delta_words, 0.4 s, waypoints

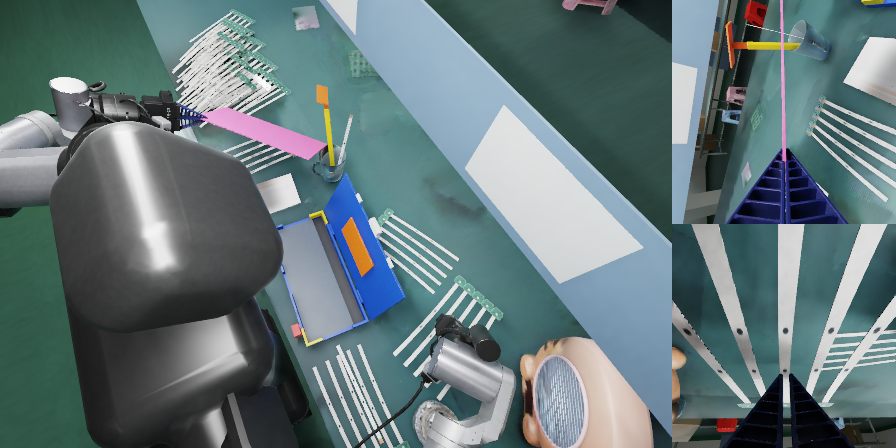R 294 843 115, 22 92 33, -73 -7 68, 9. L -357 697 639, 84 45 31, -25 82 -51, 3. Camera 969, 0 91 42, 100 0 0

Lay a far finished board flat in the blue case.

R left 44 up 109 away 21 tipaway 4 ccw 18 tipleft 2 close 9 L right 0 tipaway 0 close 3
